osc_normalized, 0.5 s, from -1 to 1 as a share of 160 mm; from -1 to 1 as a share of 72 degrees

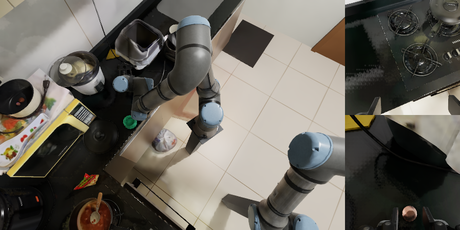R 206 -818 36, -29 -50 -82, -87 50 1, 36. L 374 354 403, 46 -4 -89, -1 -100 5, 88. Camera 335 -164 1072, -19 -27 -94, -82 57 0

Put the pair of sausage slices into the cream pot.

[-0.011, -0.013, -0.041, 0.001, -0.004, 0.000, 0.52, 0.000, 0.000, 0.000, 0.000, 0.000, 0.000, -1.00]
